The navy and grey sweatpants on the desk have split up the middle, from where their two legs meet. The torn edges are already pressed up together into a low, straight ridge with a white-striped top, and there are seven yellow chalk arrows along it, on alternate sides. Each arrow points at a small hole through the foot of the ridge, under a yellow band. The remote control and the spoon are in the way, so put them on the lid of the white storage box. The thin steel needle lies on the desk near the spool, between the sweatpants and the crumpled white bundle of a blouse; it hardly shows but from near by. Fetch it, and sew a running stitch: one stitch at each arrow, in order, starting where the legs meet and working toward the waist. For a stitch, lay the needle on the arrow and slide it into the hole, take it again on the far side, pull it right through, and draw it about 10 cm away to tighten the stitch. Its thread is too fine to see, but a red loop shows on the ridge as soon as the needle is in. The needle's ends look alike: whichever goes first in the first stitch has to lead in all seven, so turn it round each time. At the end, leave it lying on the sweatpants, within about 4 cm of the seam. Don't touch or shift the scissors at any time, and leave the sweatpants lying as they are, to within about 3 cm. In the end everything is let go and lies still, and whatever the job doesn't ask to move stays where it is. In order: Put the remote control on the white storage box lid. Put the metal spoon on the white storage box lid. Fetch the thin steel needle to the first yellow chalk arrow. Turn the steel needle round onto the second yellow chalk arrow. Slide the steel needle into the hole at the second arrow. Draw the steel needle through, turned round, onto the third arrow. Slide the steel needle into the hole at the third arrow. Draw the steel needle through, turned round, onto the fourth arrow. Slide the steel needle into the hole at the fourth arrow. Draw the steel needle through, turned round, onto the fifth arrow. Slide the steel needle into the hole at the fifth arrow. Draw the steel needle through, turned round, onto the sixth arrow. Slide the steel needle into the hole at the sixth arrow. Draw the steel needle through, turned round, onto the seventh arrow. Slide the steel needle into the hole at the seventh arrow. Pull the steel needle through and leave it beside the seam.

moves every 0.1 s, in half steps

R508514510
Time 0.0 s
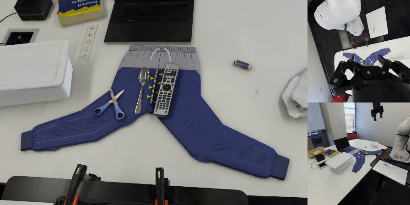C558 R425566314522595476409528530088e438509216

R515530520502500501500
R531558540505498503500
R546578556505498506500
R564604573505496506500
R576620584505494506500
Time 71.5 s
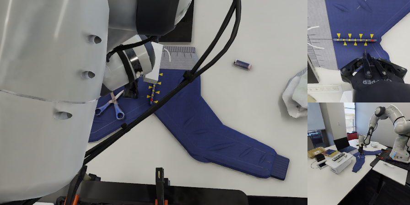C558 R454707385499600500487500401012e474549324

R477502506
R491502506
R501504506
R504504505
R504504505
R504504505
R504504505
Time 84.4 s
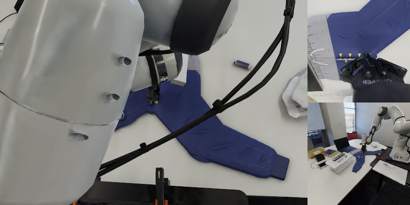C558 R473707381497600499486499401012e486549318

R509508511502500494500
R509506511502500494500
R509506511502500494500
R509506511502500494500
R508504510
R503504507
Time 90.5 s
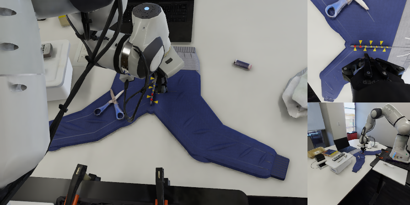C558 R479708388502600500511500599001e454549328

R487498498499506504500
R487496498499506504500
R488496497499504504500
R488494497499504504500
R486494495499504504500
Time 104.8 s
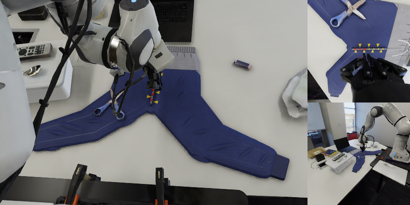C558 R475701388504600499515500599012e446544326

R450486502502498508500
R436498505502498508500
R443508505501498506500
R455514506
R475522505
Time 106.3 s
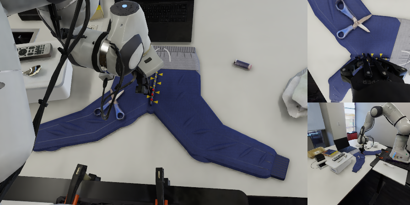C558 R465705386500600497514503599012e445545327

R501526523
R501524523
R501524523
R503522524
R503522524
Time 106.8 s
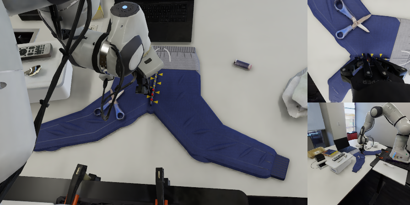C558 R465705387500600498514502599012e445546327

R503520521
R503516514
R502510508
R499502504
hold
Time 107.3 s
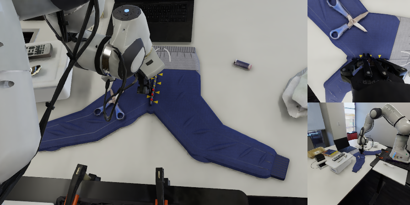C558 R465708389500600500515500599012e446549328

R498494499
R497494498
R498496496
R498496496
R498496496
R499496497
R499496497
R499496497
R501500496
R501502496
R499504497
R499504497
R499504497
R501504496
R501504496498498499488
R501504496498498499488
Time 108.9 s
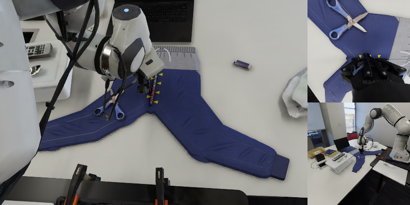C558 R465708389500600500515500599005e446549328

R499504497498498499491
R499502497
R499496497
R499490497
R495488497
R492488497
R484488499
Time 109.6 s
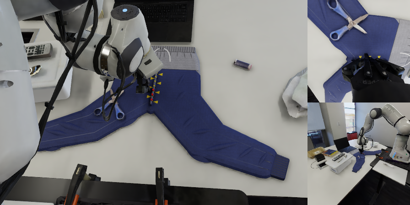C558 R464708389500600500514500599001e445549328

R478488500
R473486501
R467484502
R459478503
R452472503
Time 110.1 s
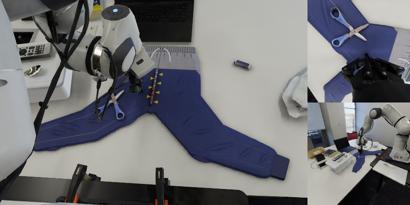C558 R457708390500600501512499599001e442549328

R451462505
R451454505497506501499
R456452504497468501499
R462454503497428501499
R464458502498394499499
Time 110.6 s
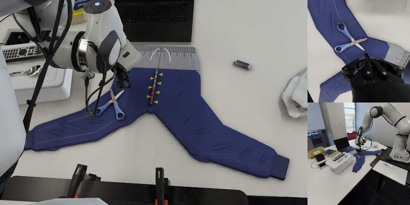C558 R447704393500600501492499600001e437546326

R466460501498378499499
R464462502497370501499
R468462505497368501499
R478464504497366501499
R487468505497366501499
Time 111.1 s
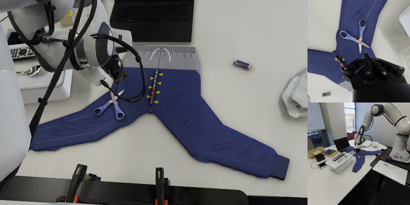C558 R440700394500600501421500561001e442544325

R511476502497364501499
R532484500498364499499
R552490499498364499499
R562494499500364500499
R564498498500364500499
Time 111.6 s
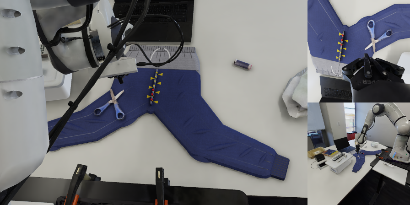C558 R445699394500600500402500479001e454543325

R563502500500364500499
R562506499500364500499
R559510502500364500500
R557514505500370500499
R555518511500374500499
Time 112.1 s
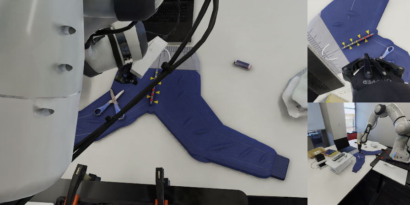C558 R456700392500600499452499412001e469545323

R547530513500406500499
R540538515502436501499
R527540514503464499499
R517536514503482499499
R510526517503490499500
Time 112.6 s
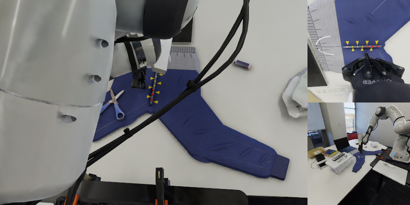C558 R462705391499600498484498401001e476549323

R510518521504494498499
R511510522504496498499
R511508520
R511506520
R510504517
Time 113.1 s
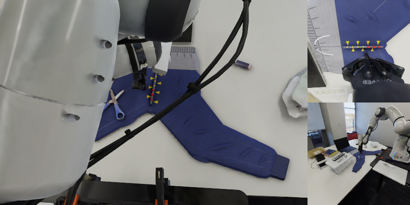C558 R462707391499600498485498401001e477551323

R510504517
R510504517
R510504514
R508504510
R505504503
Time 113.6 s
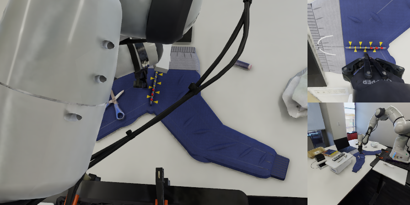C558 R463707393500600500487500401001e477552324

hold
hold
hold
R497496501
R497496501
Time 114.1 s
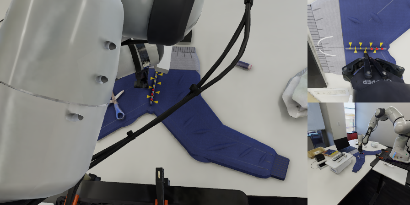C558 R463708393500600500486500401001e477553324

R497496501
R497496501
hold
hold
hold
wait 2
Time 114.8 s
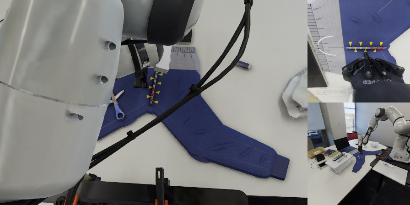C558 R463708393500600500486500401001e477553324

R501498498500500500514
R501498498500500500511
R493498500500500500509
R484496501
R472496502
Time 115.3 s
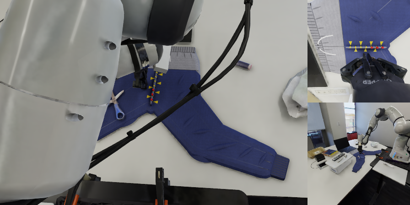C558 R462707394499600500486500401012e477553324

R461498505
R454500503
R453502504
R464504502
R479504503
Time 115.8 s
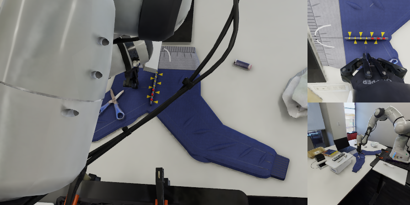C558 R454707395499600500486500401012e474553325

R492506502
R500508500
R503508499
R503508499
R503508499
R503508499
R503508499
R502506501
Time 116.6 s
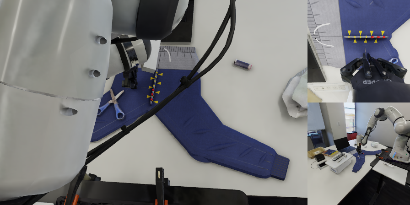C558 R454707394499600500486500401012e473553325

R501506503
R501504503
R501504503
hold
hold
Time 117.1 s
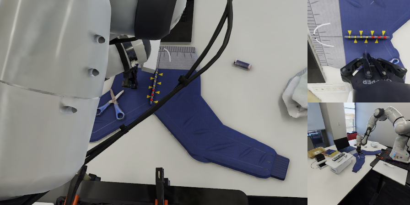C558 R454708395500600500486500401012e472553326

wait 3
R499502497
R499506497
R499506497
R498504499
R500502500
R500504500
hold
hold
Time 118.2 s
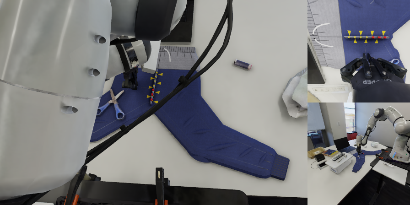C558 R454709395500600500486500401012e472554326

R500504500500500500488
R500504500500500500488
R500502500500500500491
hold
R498496499
R500490500
R499490502501500503499
R499490502501500506499
R499490502502500508499
R498490503502500511499
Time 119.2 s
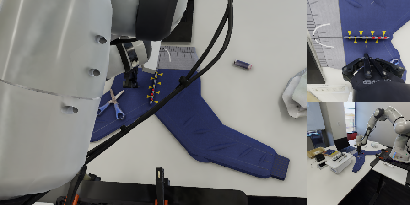C558 R454709395500600500485500401001e473554326

R496490502501498513499
R493492503503498514499
R493494503502498511499
R492494502500498510499
R489492502502498508499
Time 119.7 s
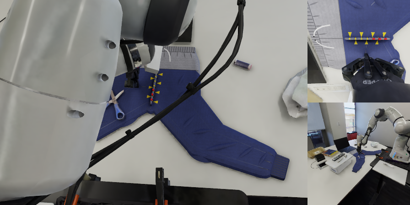C558 R455708395497600500486500401001e476554325

R489494502502498508499
R492494502501500506499
R496496499
R498496499
hold
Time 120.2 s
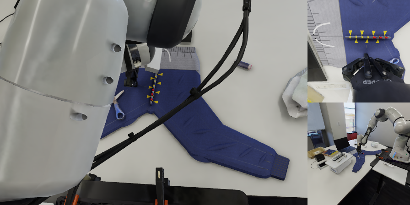C558 R454708396494600500486500401001e477555325

hold
hold
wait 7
R506498499
R507500497
R512500496
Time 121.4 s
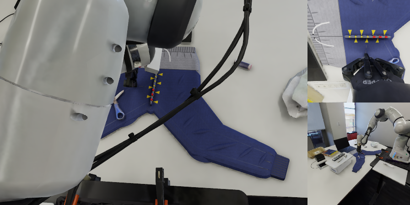C558 R454708395494600501486500401001e477555325

R517500497
R524498497
R529498496
R531498494
R532498493
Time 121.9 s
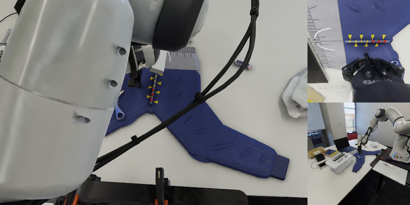C558 R458708395494600501485500401001e479555324

R526498494
R521498495
R513498495
R508498496
R505498496
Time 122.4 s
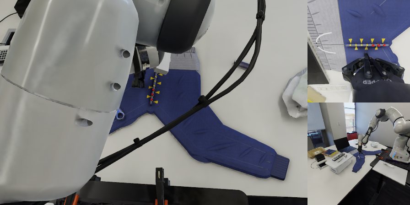C558 R460708395493600501485500401001e480555323

R505498496
R505498496
R505498496
R504498498
R504498498
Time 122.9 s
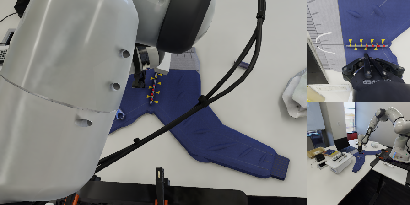C558 R460708394494600501486500401001e480554323

hold
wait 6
R504500501
R510500500
R518500498
R527500496
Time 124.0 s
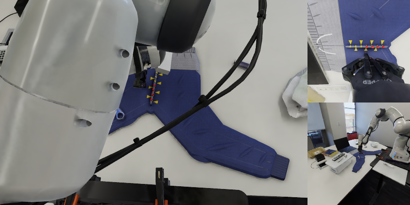C558 R462708394494600501486500401001e481554323

R529500496
R531500494
R522500496
R517500497
R507500497
